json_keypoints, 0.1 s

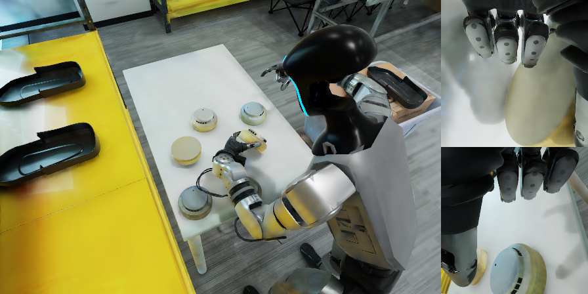R 319 -280 81, 14 84 -53, -96 24 12, 82, tips -18 -50 140, -19 -155 136, 1 -81 89, 15 -83 88, 31 -86 81. L 253 -64 18, -49 -86 -14, 80 -39 -45, 84, tips -19 52 140, -20 158 132, 2 85 88, 16 85 86, 31 91 82. Camera -4 389 660, 39 -46 -79, -76 -65 0
{"right": {"points": [301.9, -380.9, 144.1, 367.8, -292.3, 74.7, 269.2, -268.1, 87.4], "thumb": [-17.8, -50.2, 140.2], "index": [-18.8, -154.9, 136.0], "middle": [1.4, -81.1, 88.8], "ring": [15.4, -82.7, 87.9], "little": [30.6, -86.4, 80.8]}, "left": {"points": [311.9, 39.0, 34.5, 294.7, -84.4, -5.4, 210.9, -43.9, 41.8], "thumb": [-18.6, 52.4, 139.7], "index": [-20.3, 157.9, 131.6], "middle": [1.6, 84.6, 88.1], "ring": [16.5, 84.7, 86.2], "little": [30.7, 91.4, 82.1]}}

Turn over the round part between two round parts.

{"right": {"points": [301.8, -380.9, 143.9, 367.9, -292.2, 74.6, 269.0, -268.0, 87.3], "thumb": [-18.0, -49.6, 140.1], "index": [-19.0, -155.3, 135.8]}, "left": {"points": [311.9, 39.0, 34.5, 293.6, -83.9, -4.8, 212.0, -44.4, 41.1], "thumb": [-18.9, 51.6, 139.5], "index": [-20.3, 158.0, 131.6]}}
